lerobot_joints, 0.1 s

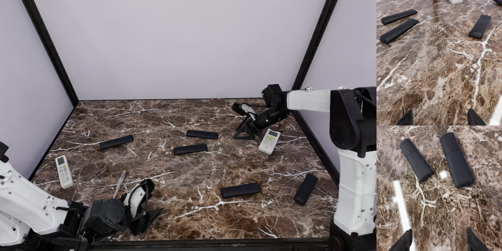R joints 16 121 88 -40 -43 -46, 418 -192 81, 7 72 -69, 91 -33 -25, 57. L joints -83 86 12 42 -32 -17, 128 99 57, 61 -65 -45, -73 -68 -1, 58. Camera -174 -20 663, 73 3 -68, 4 -100 -1
{"right_j1.pos": 15.5, "right_j2.pos": 120.8, "right_j3.pos": 87.7, "right_j4.pos": -39.7, "right_j5.pos": -43.1, "right_j6.pos": -45.9, "right_grip.pos": 59, "left_j1.pos": -82.5, "left_j2.pos": 86.5, "left_j3.pos": 12.5, "left_j4.pos": 42.2, "left_j5.pos": -32.2, "left_j6.pos": -16.9, "left_grip.pos": 61}

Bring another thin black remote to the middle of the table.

{"right_j1.pos": 13.4, "right_j2.pos": 102.7, "right_j3.pos": 74.0, "right_j4.pos": -45.5, "right_j5.pos": -28.4, "right_j6.pos": -20.6, "right_grip.pos": 61, "left_j1.pos": -82.5, "left_j2.pos": 86.5, "left_j3.pos": 12.5, "left_j4.pos": 42.2, "left_j5.pos": -32.2, "left_j6.pos": -16.9, "left_grip.pos": 61}
